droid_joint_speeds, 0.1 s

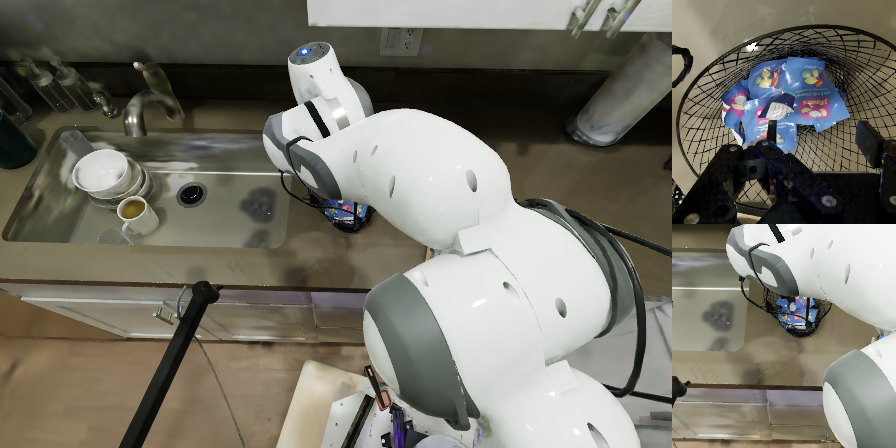R joints 43 24 -6 -99 -7 119 129, 526 365 104, 4 -16 -99, 100 6 3, 70. Camera 41 236 813, 45 14 -88, 29 -96 0

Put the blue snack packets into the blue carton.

[0.00, 0.05, -0.01, 0.02, 0.00, 0.00, 0.06, 0.20]
